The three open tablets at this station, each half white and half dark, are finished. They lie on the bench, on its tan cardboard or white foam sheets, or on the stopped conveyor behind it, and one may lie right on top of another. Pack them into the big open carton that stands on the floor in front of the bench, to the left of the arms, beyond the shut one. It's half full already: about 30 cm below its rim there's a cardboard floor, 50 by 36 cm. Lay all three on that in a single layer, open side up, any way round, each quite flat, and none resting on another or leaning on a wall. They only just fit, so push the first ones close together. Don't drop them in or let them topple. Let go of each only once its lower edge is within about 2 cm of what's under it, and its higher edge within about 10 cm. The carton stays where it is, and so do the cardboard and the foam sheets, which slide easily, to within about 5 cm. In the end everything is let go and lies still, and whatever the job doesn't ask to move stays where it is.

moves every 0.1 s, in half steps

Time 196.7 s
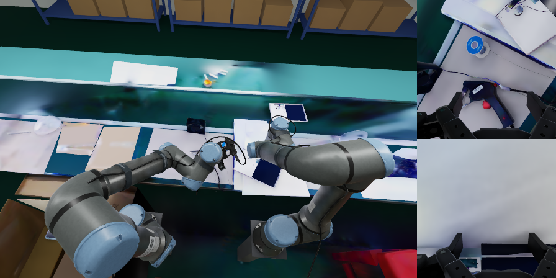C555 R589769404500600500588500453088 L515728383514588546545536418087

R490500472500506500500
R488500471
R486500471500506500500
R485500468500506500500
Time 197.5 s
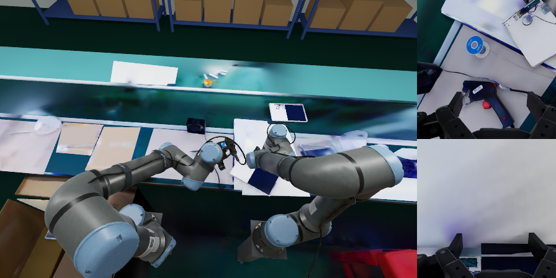C555 R585769394500600501585500447088 L515728383514588546545536418087

R486502471500506500500
R486500472499506502500
R486500472500506500500
R482500469
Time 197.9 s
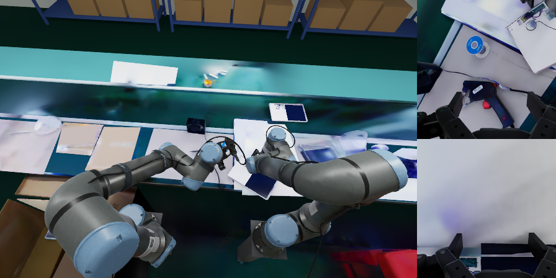C555 R582769388500600500583500444088 L515728383514588546545536418087

R482500469500504500500
R484500472500506500500
R484500472500506500500
R482502469500506500500
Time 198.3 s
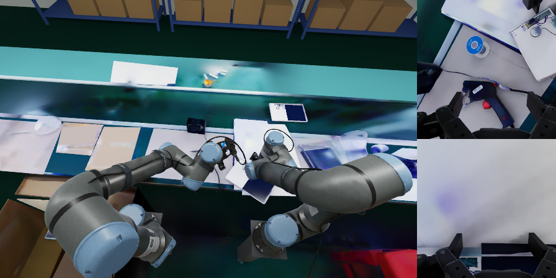C555 R579769383500600501581500441088 L515728383514588546545536418087

R484502472
R483500474
R480500475
R479500473498502499500
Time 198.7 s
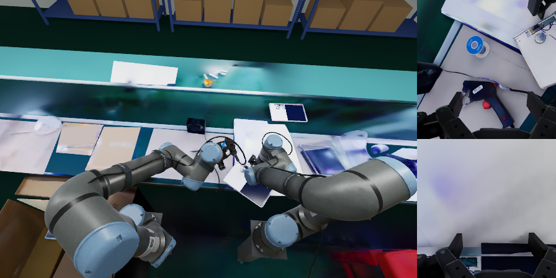C555 R576769379500600501580500440088 L515728383514588546545536418087

R479502473
R479500473
R479502473
R479500473
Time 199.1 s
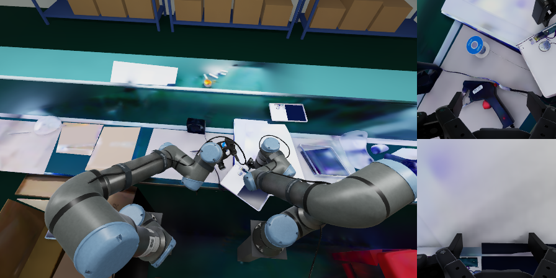C555 R572769374500600500579500439088 L515728383514588546545536418087

R480502475
R492488487
R501478498
R508468509
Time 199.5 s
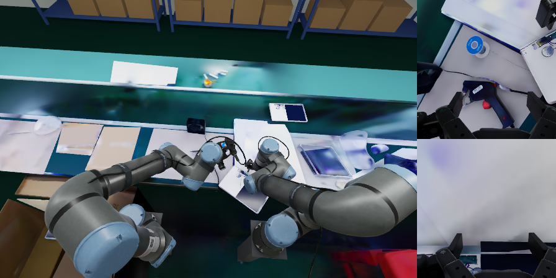C555 R571767372500600500579500439088 L515728383514588546545536418087

R505470510
R505470510
R506470508
R508468509
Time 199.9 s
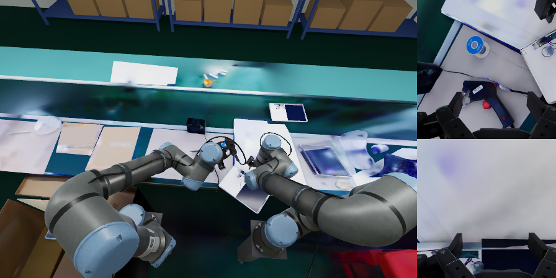C555 R572761373500600500579500439088 L515728383514588546545536418087

R508468509
R505466510
R503470509
R504470508
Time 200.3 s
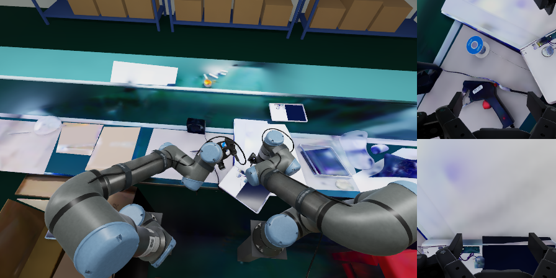C555 R573755375500600500579500439088 L515728383514588546545536418087

R506470508
R508468509
R507468511
R506468508
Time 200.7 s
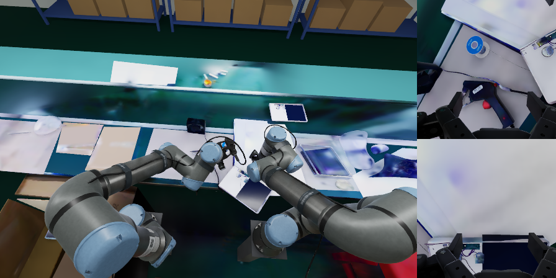C555 R575750376500600500579500439088 L515728383514588546545536418087

R504470508
R504470508
R506470508
R507468511
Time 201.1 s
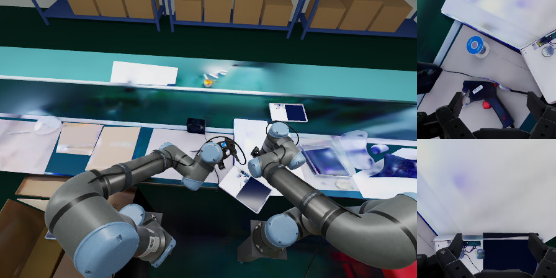C555 R576745377500600500579500439088 L515728383514588546545536418087

R508468509
R505468510
R504470508
R503482505
